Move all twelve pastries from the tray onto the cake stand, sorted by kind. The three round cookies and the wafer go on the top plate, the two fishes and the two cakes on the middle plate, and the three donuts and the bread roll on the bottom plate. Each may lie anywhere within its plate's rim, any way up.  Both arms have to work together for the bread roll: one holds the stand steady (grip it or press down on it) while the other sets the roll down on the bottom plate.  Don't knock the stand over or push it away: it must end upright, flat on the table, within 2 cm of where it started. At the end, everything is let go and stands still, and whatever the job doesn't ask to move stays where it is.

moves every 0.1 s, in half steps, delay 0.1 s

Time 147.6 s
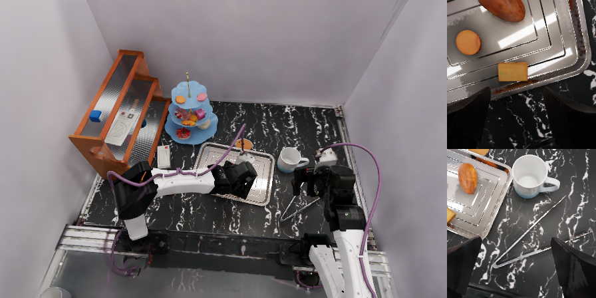C556 R575691354487553584599498516091 L518722361529579554587503450073

L502580518
L501570512498504500500
L503550506
L502538504498504498500
L498534500496504500500
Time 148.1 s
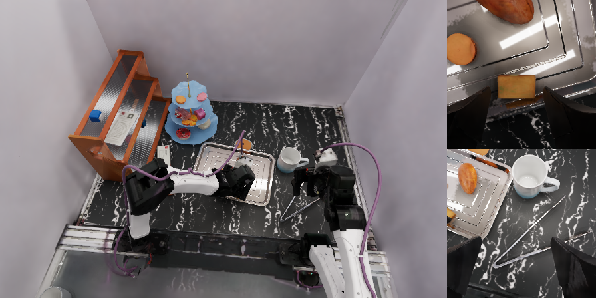C556 R575691354487553584599498516091 L518734365527579555587504452073

L492534497494504503500
L491530495494504503500
L493522495
L495518494496504498495
L495516494498504498495
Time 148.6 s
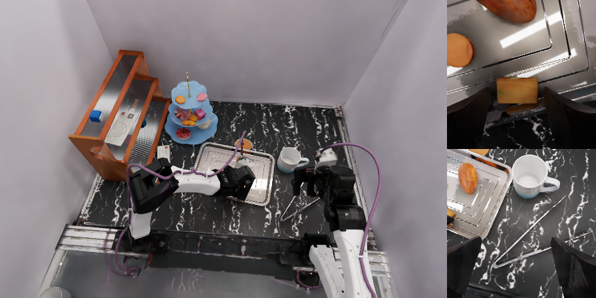C556 R575691354487553584599498516091 L517736365526580554587505452072

L495516494498504498490
L493516495496504500490
L493514495496504500490
L498506498498502500490
L500504498500502500490
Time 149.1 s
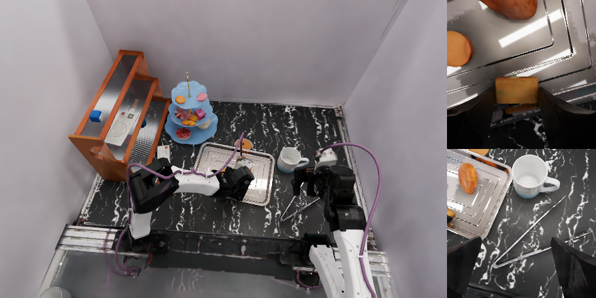C556 R575691354487553584599498516091 L517738365527580553587504450056

L500502498500500500490
L500502498500500500495
L498502498500500500495
L489484493498500504495
L481464488497500506505
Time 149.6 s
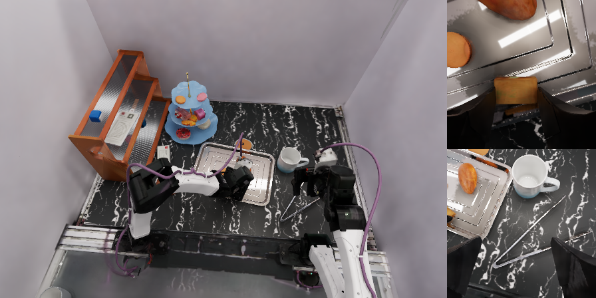C556 R575691354487553584599498516091 L517738365527580553587503450056

L481442488495500507500
L481420488495500509500
L502410500500500500500
L519410510505500491500
L519430510505500489500
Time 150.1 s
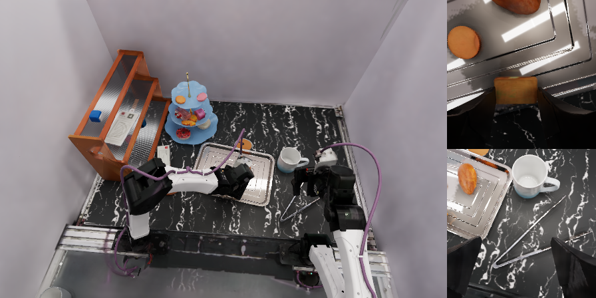C556 R575691354487553584599498516091 L515731364525582551586505450056

L513448507503500494500
L509456505503500494500
L511454507503498494500
L513454507505498493500
L513454507505498493500
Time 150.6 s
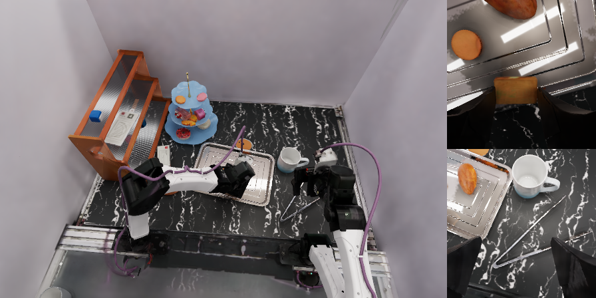C556 R575691354487553584599498516091 L515730364524583551586506450056

L513458507505498491500
L507470505503498494500
L500488502
hold
L498506500
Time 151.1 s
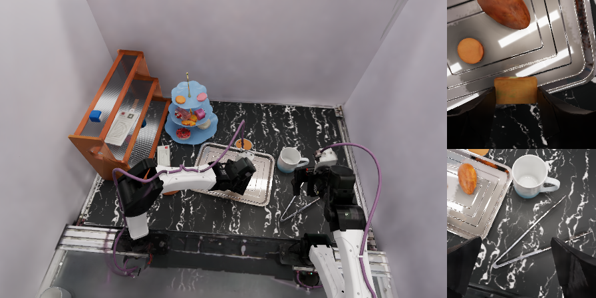C556 R575691354487553584599498516091 L517724364528580552586503450056

L498506500
L498506500
L500506502
L500506502
L500506500
L500506500
L498504502
L498504502
L482474504500500504500
L464442506501498506500
L442406536504492504500
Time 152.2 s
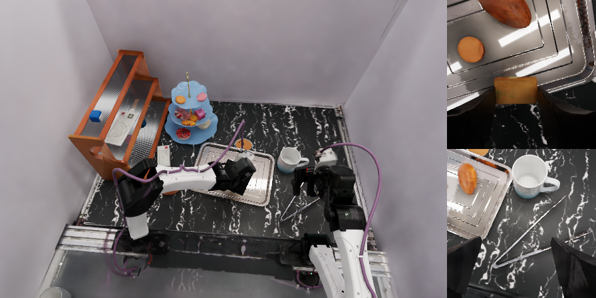C556 R575691354487553584599498516091 L516724364526581552587504450056

L425372566510486499500
L410360596513482495500
L401370605514480497500
L395388604512480501500
L394400600510482503500
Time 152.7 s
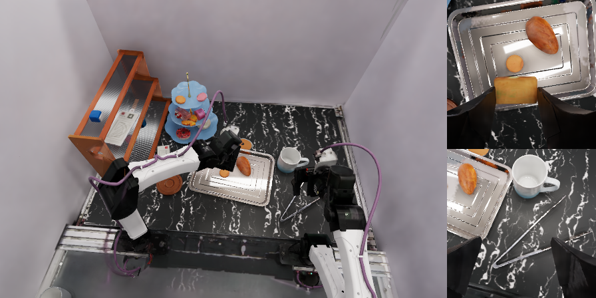C556 R575691354487553584599498516091 L502702381521576561593502464056

L398418601507484505500
L400428603505486506500
L407428607505490506500
L411434608502492504500
L420442613502494504500
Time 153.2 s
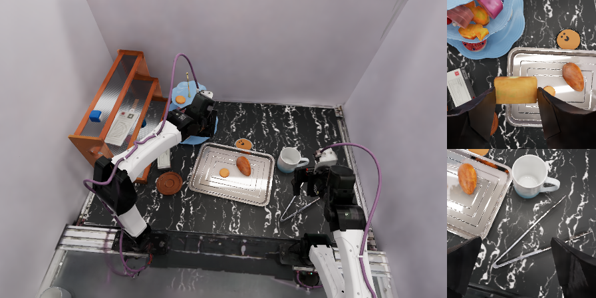C556 R575691354487553584599498516091 L479682407507570571599504485056

L424442621504496500500
L449466622504498500500
L471492622504502500500
L497524599500508500500
L511540581498510500500
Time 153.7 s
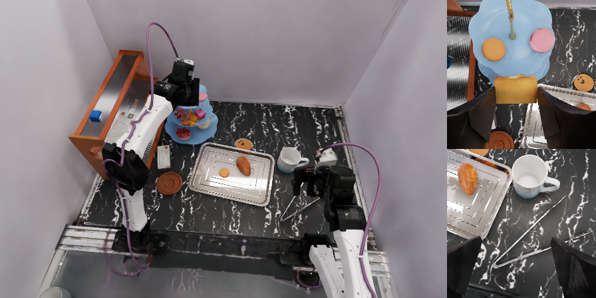C556 R575691354487553584599498516091 L466674433500565576600504497056

L516540557500510498500
L517526546504510498500
L510516535506508495500
L509512531506508495500
L508514521504508498500
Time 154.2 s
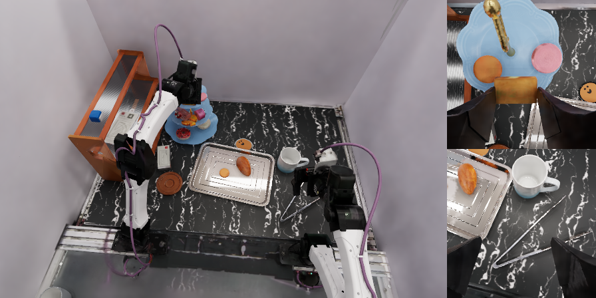C556 R575691354487553584599498516091 L467682439500567574600505496056

L510520515502510498500
L509518511500510498514
L509518509500510498510
L507516507500508498508
L507516507500508500500
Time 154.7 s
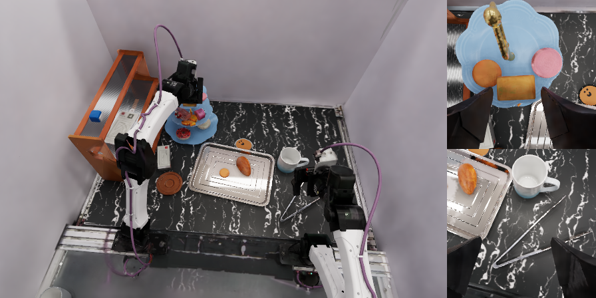C556 R575691354487553584599498516091 L467682440501566575600504495066

L507516505498508500500
L507516505498508500500
L507514505498508500500
L504514504
L504512504
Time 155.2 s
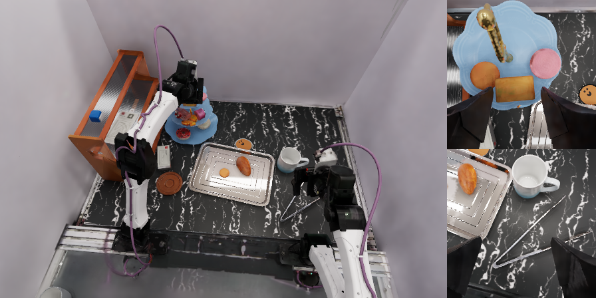C556 R575691354487553584599498516091 L468683441503566575600504493066

L502508502
hold
hold
L500496500
L498496500
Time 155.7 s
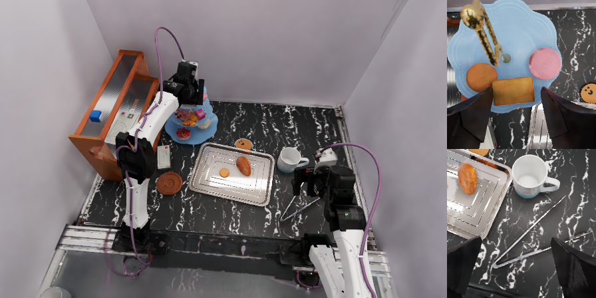C556 R575691354487553584599498516091 L468685441504567574599504491066

L500496500
L498496500
L500496500
L500496500
L500496500
L500496500
L497478488
L494458479502498498500
L492436463506496497500
L492412447512496495500
L499402418519496492500
L503398393523496491500
L533434374527502489500
